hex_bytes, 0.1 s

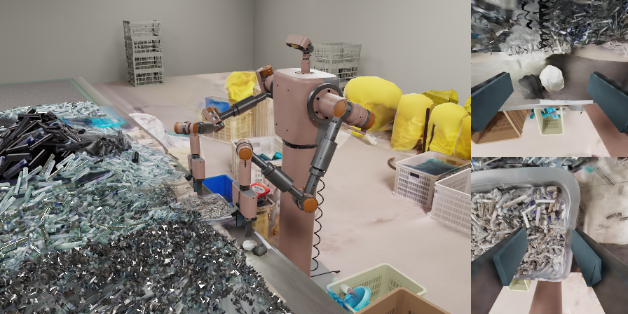R -172 801 1744, 4 99 -11, -36 12 92, 45. L 30 769 1350, -1 100 0, -38 0 92, 78. Camera 844, 0 34 94, 100 0 0

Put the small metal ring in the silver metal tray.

7F194E7FC7BA7F88136BB800800800800800800000
